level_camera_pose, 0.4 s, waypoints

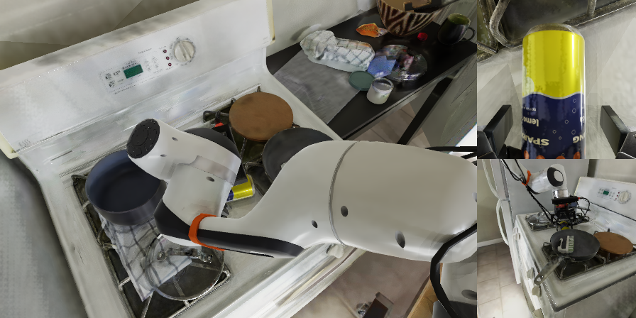R -39 704 389, 32 92 22, 27 13 -95, 85. Camera 732, 0 82 57, 100 0 0
R490676347532592522527513405085

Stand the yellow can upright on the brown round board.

R490676348533592523527514405041
